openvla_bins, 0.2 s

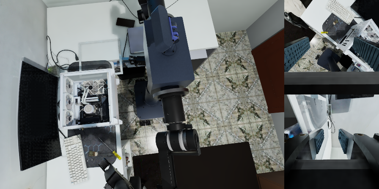R -151 -291 1275, -99 -8 12, -10 -22 -97, 33. L -130 338 675, -30 22 93, -69 -72 -6, 84. Camera 1271, 0 -21 -98

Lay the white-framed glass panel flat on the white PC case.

128 129 130 128 128 128 106 128 128 128 128 128 128 255
